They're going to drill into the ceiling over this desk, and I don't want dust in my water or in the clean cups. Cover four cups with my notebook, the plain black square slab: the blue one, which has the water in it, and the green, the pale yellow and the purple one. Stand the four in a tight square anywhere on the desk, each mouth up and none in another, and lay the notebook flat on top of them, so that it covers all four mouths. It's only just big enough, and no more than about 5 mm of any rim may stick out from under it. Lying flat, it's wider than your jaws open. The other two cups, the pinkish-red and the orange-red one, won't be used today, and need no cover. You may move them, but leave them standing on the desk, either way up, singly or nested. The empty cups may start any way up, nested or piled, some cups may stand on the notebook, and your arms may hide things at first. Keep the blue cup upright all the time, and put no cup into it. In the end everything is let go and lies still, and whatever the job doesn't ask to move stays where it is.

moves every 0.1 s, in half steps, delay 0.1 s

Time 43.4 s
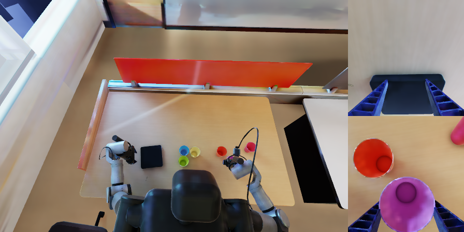C563 R594811312505591540599500490075e615741229 L429824327518598502490500600064e423756262

R360494498502446502490
R359496496500444500490
R360496498500444500490
R358496498502444500490e460536555
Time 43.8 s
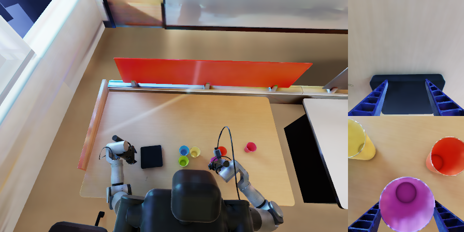C563 R565811310488592538596500529075e611746237 L429824327518598502490500600064e423756262

R367502497502448500490e454536553
R373506497502452500490
R416516500502470500490
R448522500500484500490
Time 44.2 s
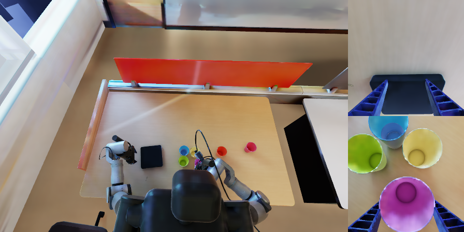C563 R540812309476591534581500558075e603751246 L429824327518598502490500600064e423756262

R482516501
R494502504
R502498506
R502498504
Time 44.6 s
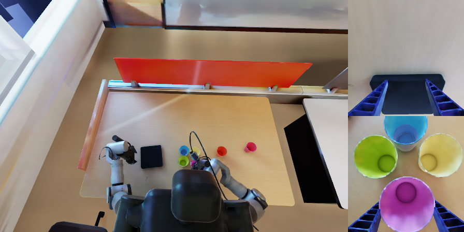C563 R538814309475591533580500560075e601753248 L429824327518598502490500600064e423756262

R502498504
R502498504
R502498504
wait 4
R498512506
R495524510502502498490
R489536511504502498490
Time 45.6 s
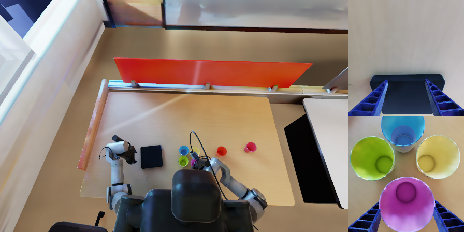C563 R538816311477591534580498560075e600753248 L429824327518598502490500600064e423756262

R485542511
R490532505500500500519
R494518502500500500519
R496508500500500500517
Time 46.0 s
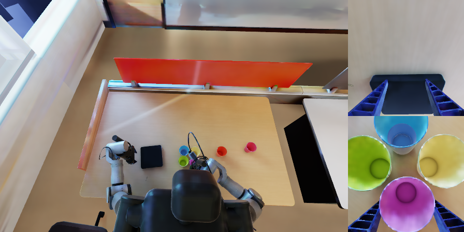C563 R537822313477591536581497559090e598755248 L429824327518598502490500600064e423756262

R496504498
R496500498
R496500498
R496502496
R496502498
R498500498
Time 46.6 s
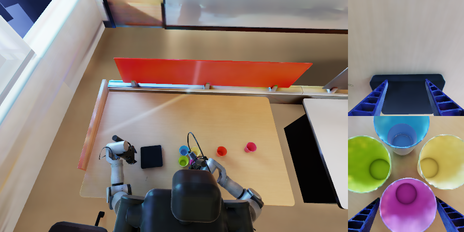C563 R536822313477591535580497559093e597755248 L429824327518598502490500600064e423756262

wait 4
R503480492
R507458487
R494438494504490500500
R474426500510478499500
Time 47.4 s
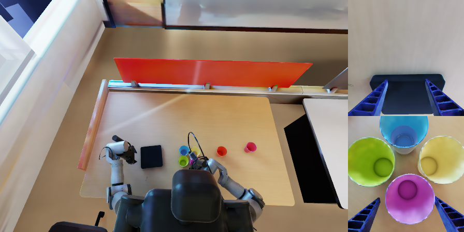C563 R536815311476591535579497561093e598754250 L429824327518598502490500600064e423756262

R428440527520456499460
R389464546526438496460
R369484553528432494460
R371494555528432494460
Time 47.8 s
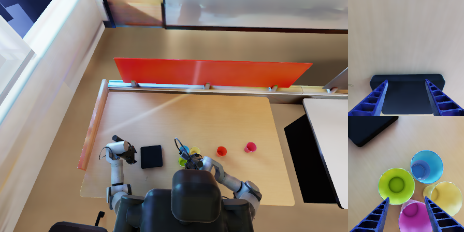C563 R516806319464585538549483586050e593753261 L429824327518598502490500600064e423756262

R379520550524438494460
R389542550524442494472e435496551
R405570541520448495488e434500537
R418584538518456495500
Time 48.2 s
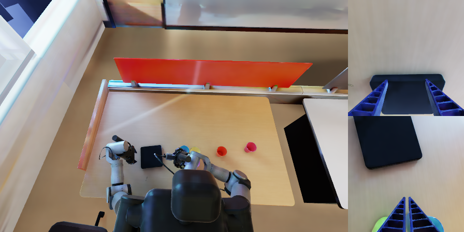C563 R491813329450580533508466594004e581751272 L429824327518598502490500600064e423756262

R448570528514470495500
R467548518508482495500
R487524511504492498500
R496506504
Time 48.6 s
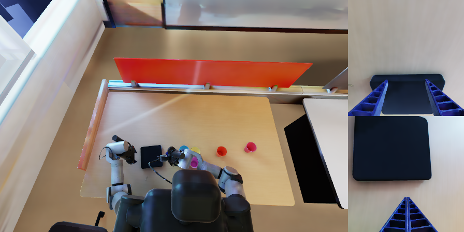C563 R483823333446579530492460591003e572751276 L429824327518598502490500600064e423756262

hold
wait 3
R494518498 L508516503
R484536495 L517534507
R477546492 L526542504
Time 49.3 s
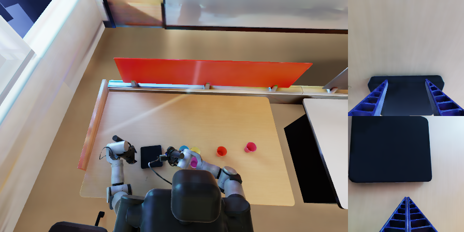C563 R481827333446579531492459591003e570752276 L430827328517598502490500599064e424757263

R478546494 L528542502
R482530495 L522526500e500498504
R486514497e485492511 L518510499e492496503
R492504501e493490513 L506504500
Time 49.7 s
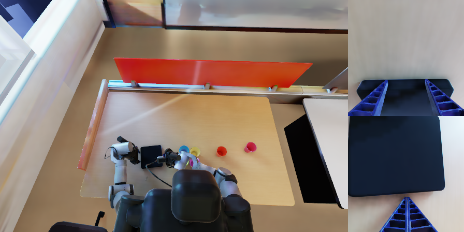C563 R477833331446579530492460591003e565753275 L434832328517598502490500599064e425757263

L506502498
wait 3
R498500500 L506500500
R498500498 L506500500
R496498498 L504500500
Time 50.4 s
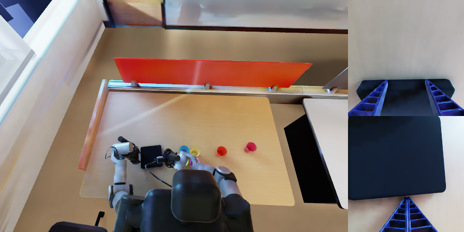C563 R477833332447579530492460591003e564752276 L435833328517598502490500600064e425757263

hold
R486500499 L514500501
R484500499 L516500501
R484494497 L516498503
